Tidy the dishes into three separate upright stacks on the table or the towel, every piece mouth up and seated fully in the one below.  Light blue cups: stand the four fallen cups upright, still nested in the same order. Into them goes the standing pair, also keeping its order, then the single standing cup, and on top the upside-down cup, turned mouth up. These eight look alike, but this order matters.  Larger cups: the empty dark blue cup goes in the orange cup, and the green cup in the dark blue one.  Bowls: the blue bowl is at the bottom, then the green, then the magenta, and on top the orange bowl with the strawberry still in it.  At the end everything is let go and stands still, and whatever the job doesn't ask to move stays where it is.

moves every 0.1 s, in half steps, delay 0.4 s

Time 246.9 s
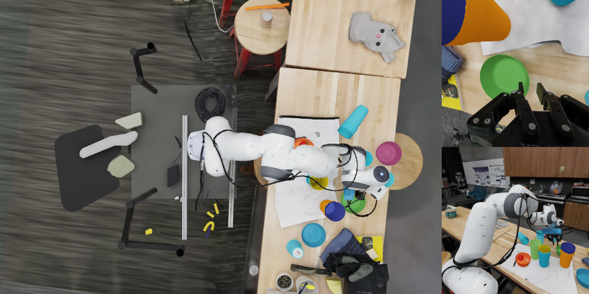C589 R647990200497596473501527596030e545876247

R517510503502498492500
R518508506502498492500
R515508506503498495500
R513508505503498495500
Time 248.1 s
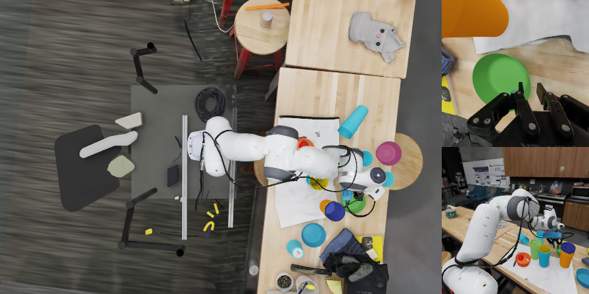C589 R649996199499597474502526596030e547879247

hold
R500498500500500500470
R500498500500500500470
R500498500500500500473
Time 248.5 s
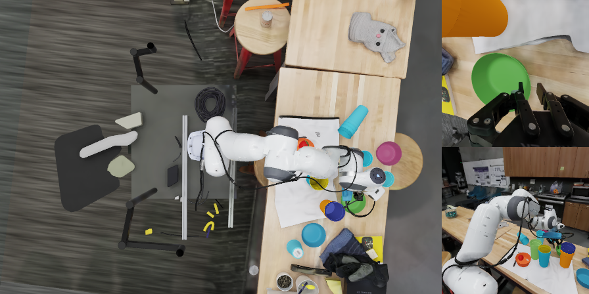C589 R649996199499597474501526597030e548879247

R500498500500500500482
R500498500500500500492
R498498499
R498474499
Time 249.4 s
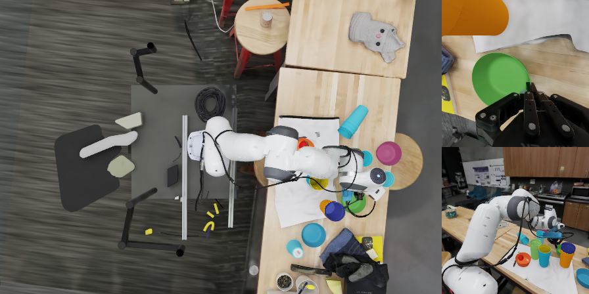C589 R650995199500597474501526597004e547878246

R509332461501482505497
R507340456501480505497
R488364445501480505497
R470382436501480505497
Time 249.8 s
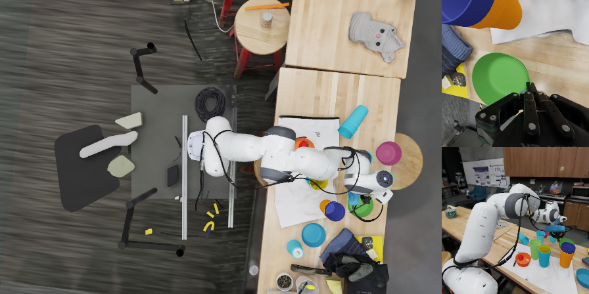C589 R654971195503596474495526596004e542874245

R434412423501480505497
R407434414501480505497
R378464411503480506497
R355488414504480505497
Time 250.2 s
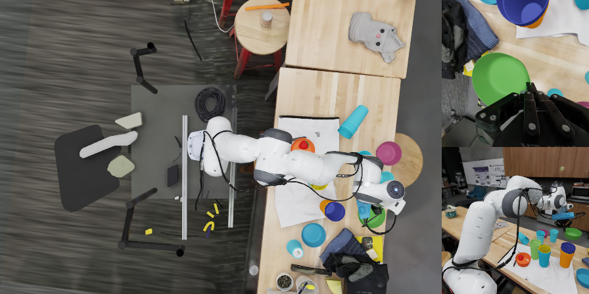C589 R654952187505596474486526595004e538870243

R346522427503478502497
R341546439502476501497
R344574459503476499497
R348590472503476499497
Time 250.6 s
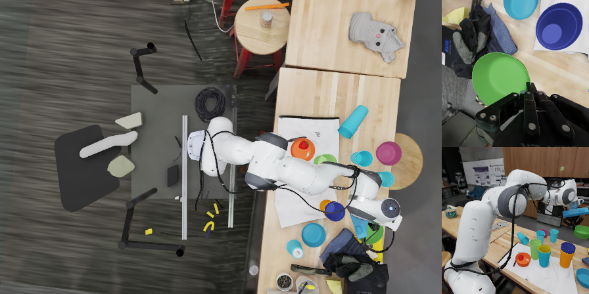C589 R642943171506597475475526593004e530866239

R355606488503476499497
R361612496501476498497
R372614505502480497497
R381612510502484497497
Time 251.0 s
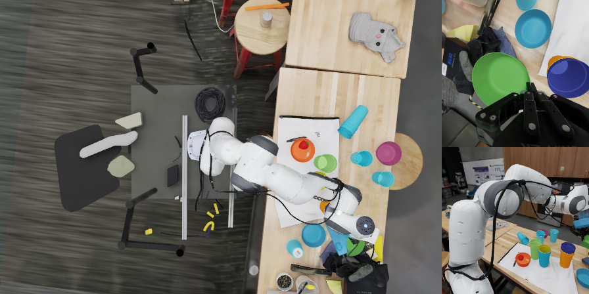C589 R621952158507597476464525590004e520860238

R404590514502488497497
R427568515500492496497
R456534516
R476510514
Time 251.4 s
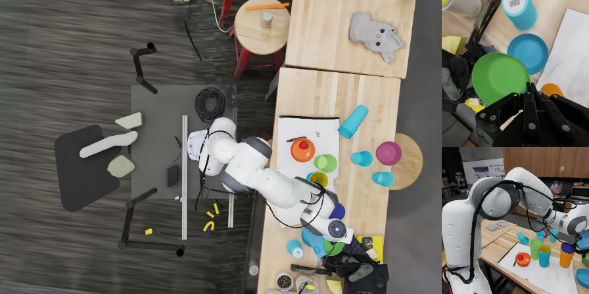C589 R601972155509597478454524586004e514858237

R486494513
R490488510
R490490510
R490492510
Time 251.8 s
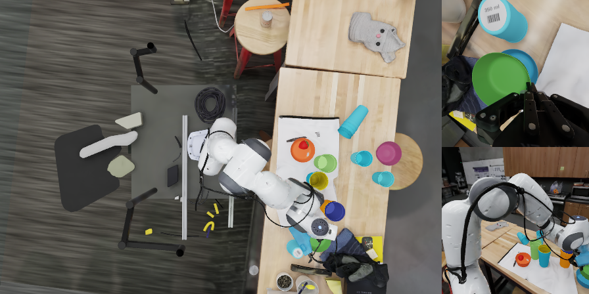C589 R595980156510597478452524584004e513858236

R491494508
R494496506
R498498503
hold
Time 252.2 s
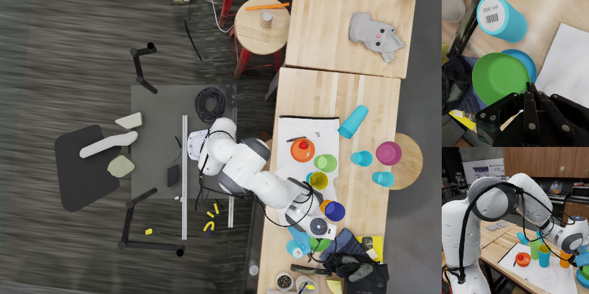C589 R594979156511597478452524584004e512857237

hold
hold
hold
hold
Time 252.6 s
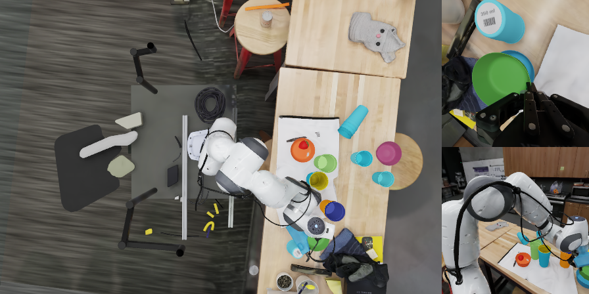C589 R593978157512597479452525584004e510857237

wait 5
R501518498
R499536497
R499552497
R498562499
R498560499
R500552500
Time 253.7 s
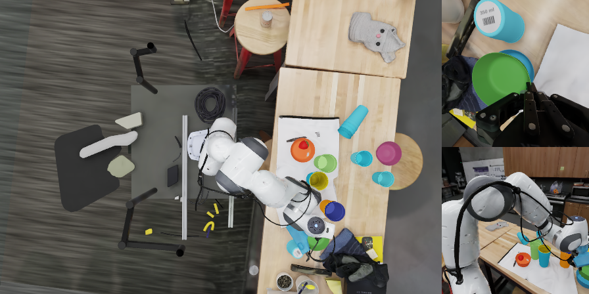C589 R594979157512597478452525584004e511857237

R500540500
R502530501
R501520503
R502510504
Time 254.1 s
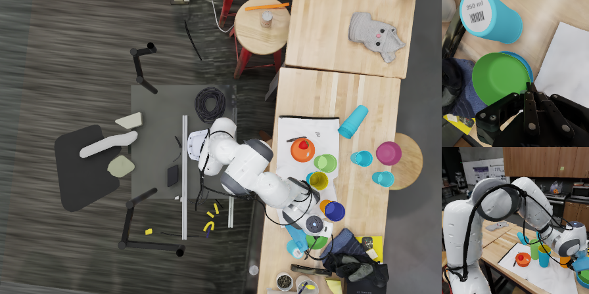C589 R593988157512597478452525584003e516859235

R502506504
R502504504
R502504504
R502504504
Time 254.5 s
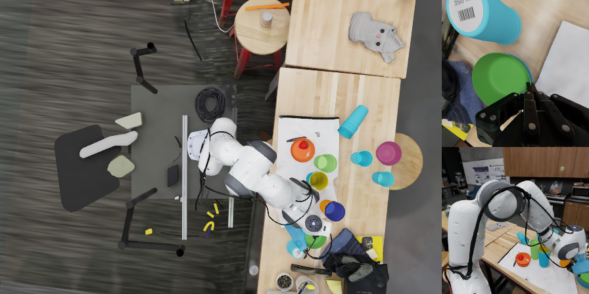C589 R593991156511597478452525584003e518860234

R501502503
hold
hold
hold
hold
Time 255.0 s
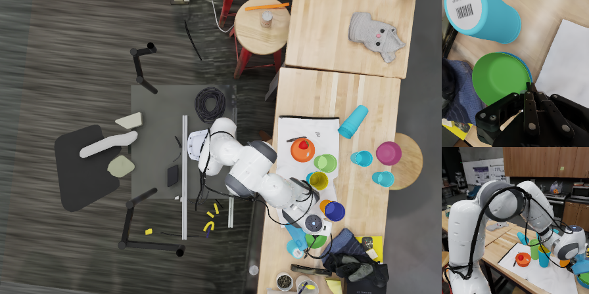C589 R594991157512597478452525584003e518860234

hold
hold
R501500503500500500518
R499500502500500500518
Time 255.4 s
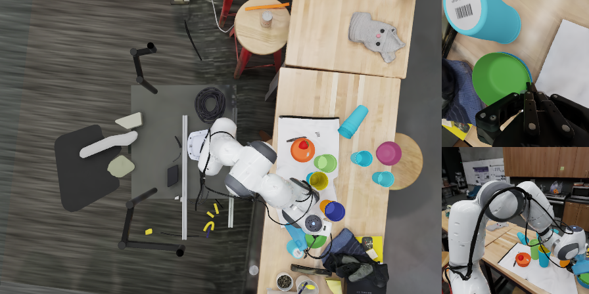C589 R593991157512597478452525584003e518860234

R499500502500500500516
R499500502500500500508
R497478505
R494456510
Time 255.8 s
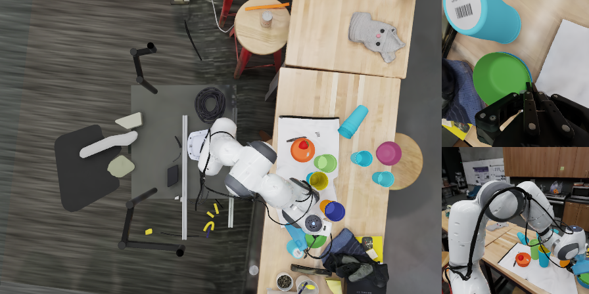C589 R593991157512597478452525584014e518860234

R489432526
R484412544
R471398583504502505500
R461390611508504507500
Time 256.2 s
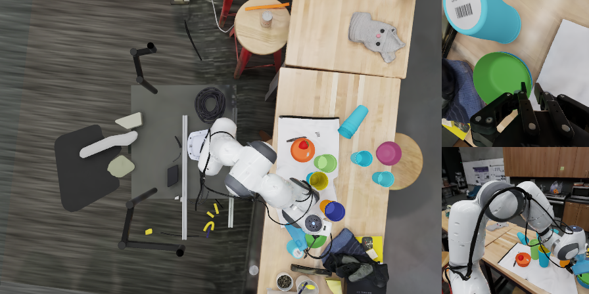C589 R594991157512597478452525584022e517860235

R454390635508504507500
R450392647508504507500
R454400656508504507500
R459410659508504507500
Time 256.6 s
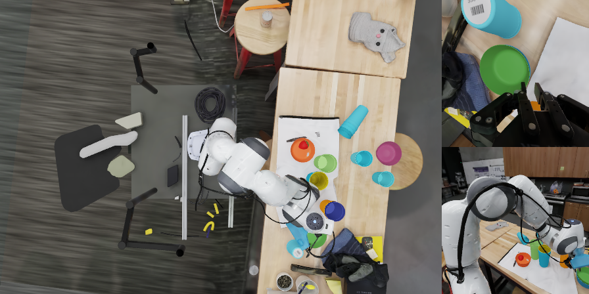C589 R594979164513597479451525584022e508856239

R473424660507504508506
R485436658507504508506
R504452657504506509506
R517464655507506508500
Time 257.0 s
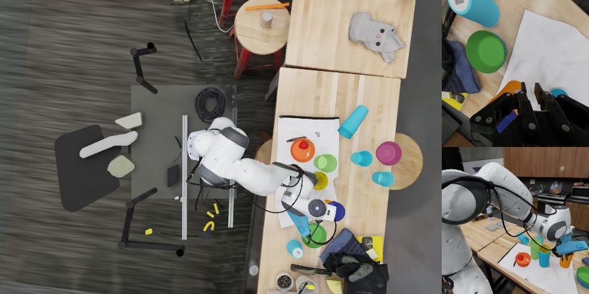C589 R591965186511598484450519585022e491852247

R531476654507506508500
R540482650508508509500
R550486637507508508500
R558490628507508508500
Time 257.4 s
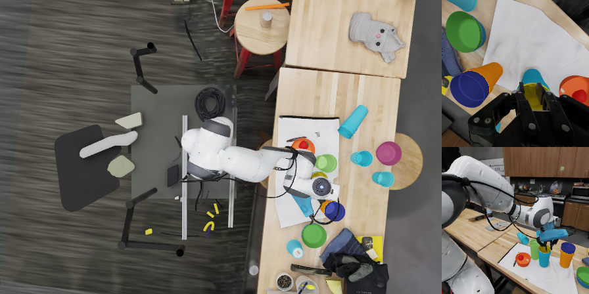C589 R593957210509599487449516585029e482851252

R553496600505508507500
R547500575504508509500
R530500540502508508500
R516498516500508507500
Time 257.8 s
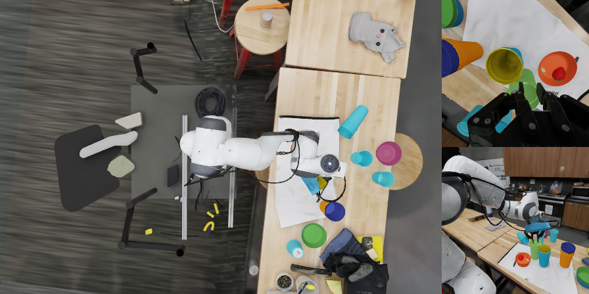C589 R600956233508599491449512585029e483851254

R507494504500508507500
R502492501500508507500
R500490500500508507500
R500490500499508506500
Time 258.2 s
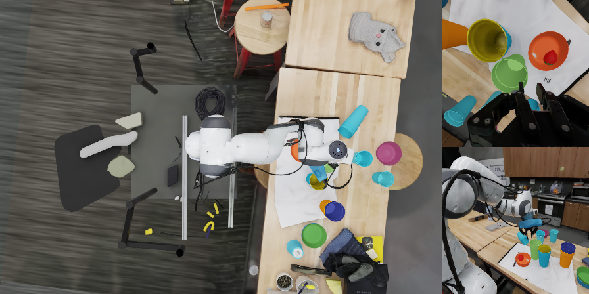C589 R606957243508599492449511585029e488851254

R502492501500506504500
hold
hold
hold
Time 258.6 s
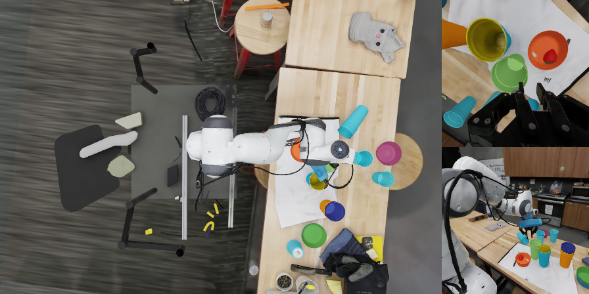C589 R606956243506600492450510586029e489851254

R498502496
R498500496
hold
hold
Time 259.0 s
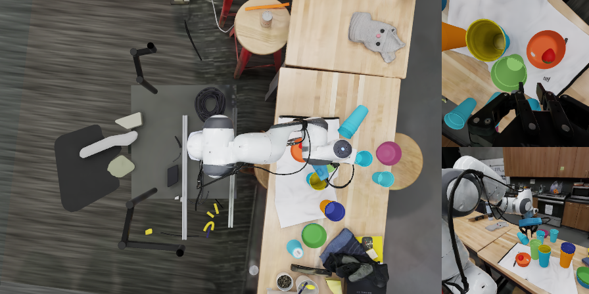C589 R606956243504600492452509587029e490851254

hold
R499518497
R499538497
R500560496
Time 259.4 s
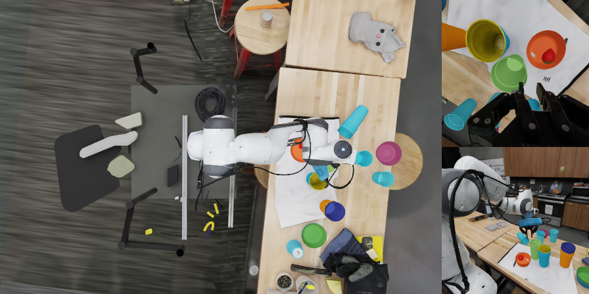C589 R606956243504600492452509587029e491851254

R504574493
R507574492
R508568491
R507556492
R507546492499498495500
R506530494499498495500
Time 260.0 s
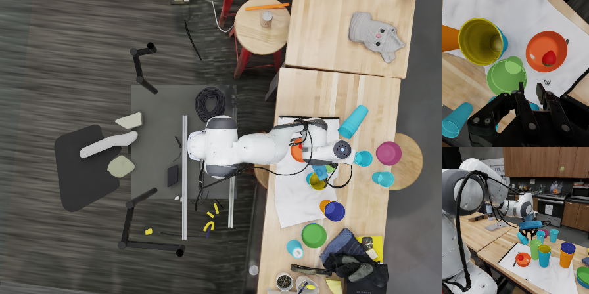C589 R606964243502600493451507587029e494851253

R504518493499500495500
R503510495497500494500
R503506495497498494500
R503506495497498494500
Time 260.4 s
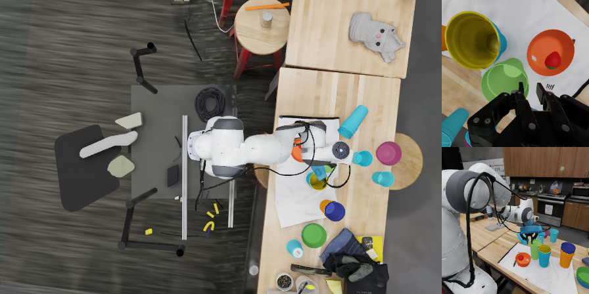C589 R606971242501600493451507587029e498852253

R502506497499500495500
R499504497
hold
hold
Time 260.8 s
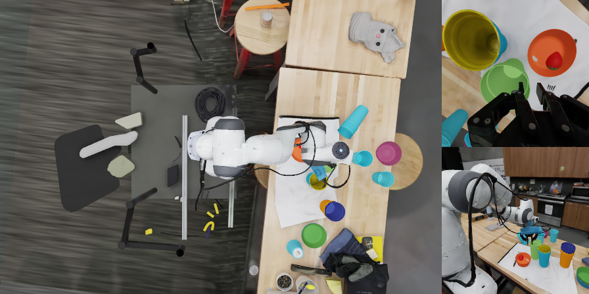C589 R607971242502600492451508587029e499852253

hold
R499496497
R499496497
hold
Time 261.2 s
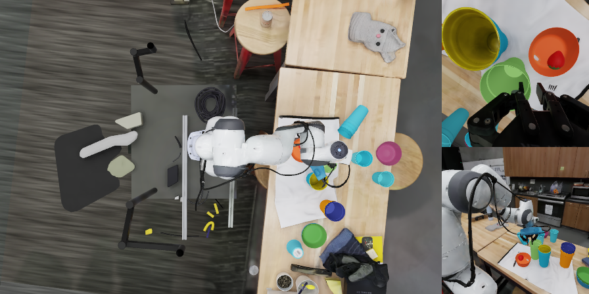C589 R607972242504600492451509587029e499852253

hold
hold
hold
hold
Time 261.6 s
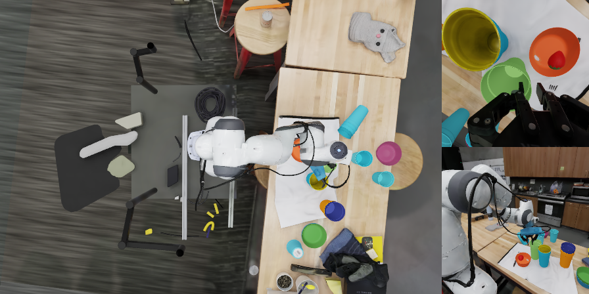C589 R607972242504600492452509587029e499852253

hold
R499500502500498500471
R499500502500498500471
R499500502500498500474
R499500502500498500483
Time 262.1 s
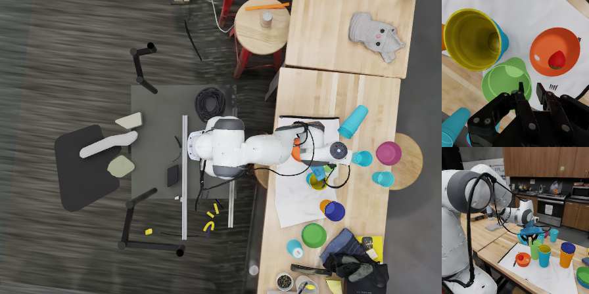C589 R607972242504600492452509587029e499852253

R499498502500500500493
hold
R506480510
R511462520
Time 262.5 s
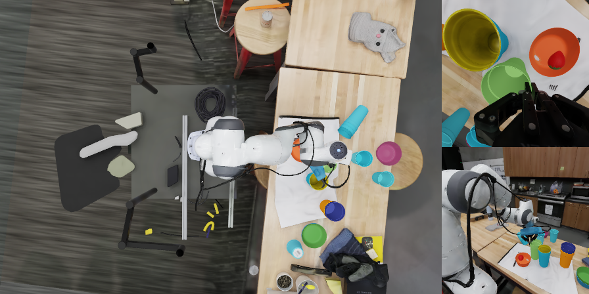C589 R607972242504600492451509587003e499852253

R527436518
R536416514
R559390494501508503498
R577374478502512504498
R593366463502516504498
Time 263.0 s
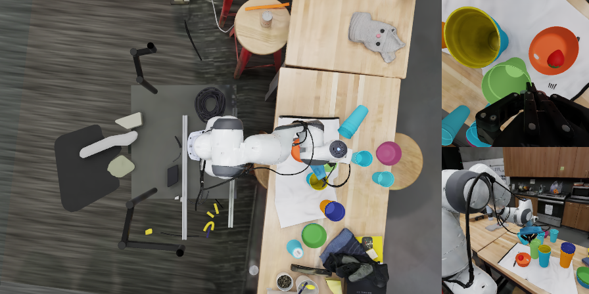C589 R608969243505599491450510586003e497852253

R602366450504518505498
R608376440504518505498
R613384436506520506498
R601398424507518508498
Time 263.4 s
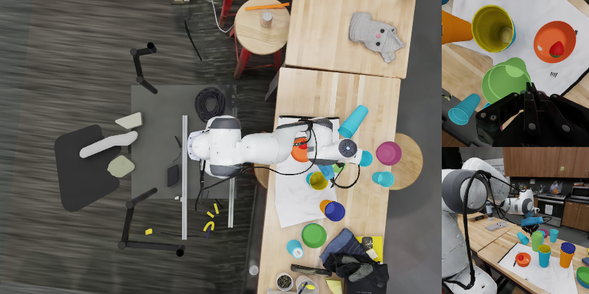C589 R616951241507599490453512587003e497852253

R588408415507518508498
R556430398508516507498
R528448387508514507498
R489474376509512505498
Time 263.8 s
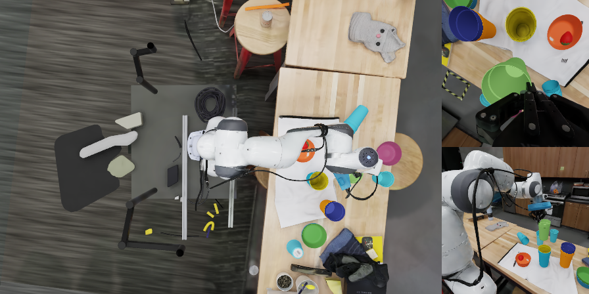C589 R628930230507599489461513591003e503853251

R459492370509512505498
R437512381509510505498
R422524391510508503498
R428528424510504503498
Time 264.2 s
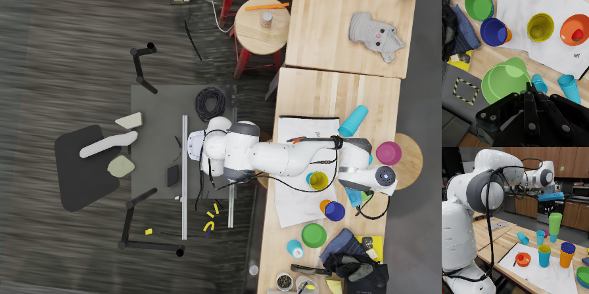C589 R631919211505599488470513594003e510855248

R438528451509502501498
R468520484508498498498
R490516506506496497498
R503512515506496497498
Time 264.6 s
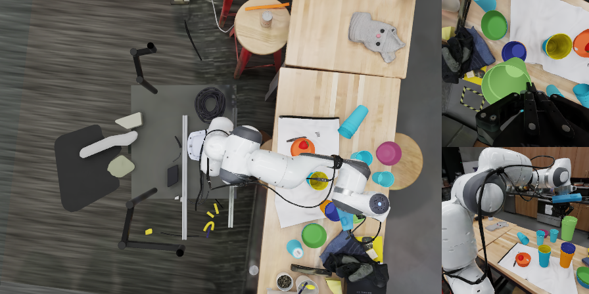C589 R620920190501599488476512596003e508855245

R510510515506496497498
R513510514505496496498
R513510514505496496498
R510508510505498496498
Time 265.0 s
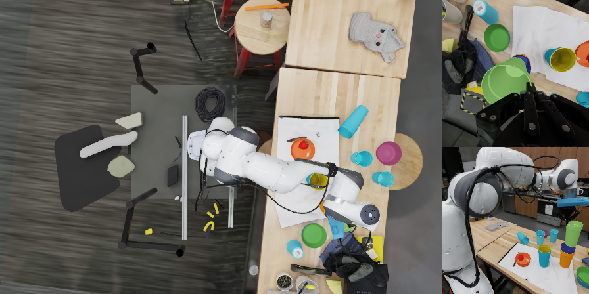C589 R614922186500599489477511597003e506854245

R507504508
R503502502
hold
hold
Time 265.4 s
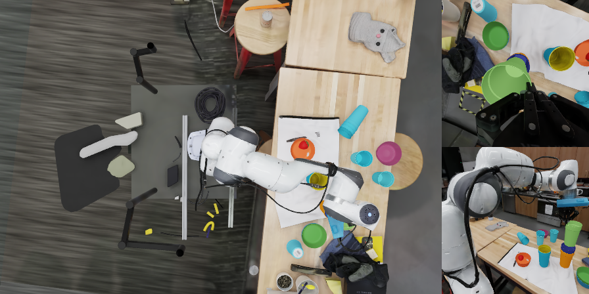C589 R616923188502600490475510596003e505854245

hold
hold
hold
R500524500
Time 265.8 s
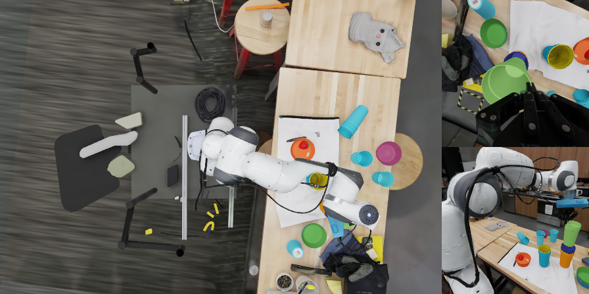C589 R616923188502600491475509597003e505854245

R500550500
R499582502
R499604502499500502498
R500616500
R501620498
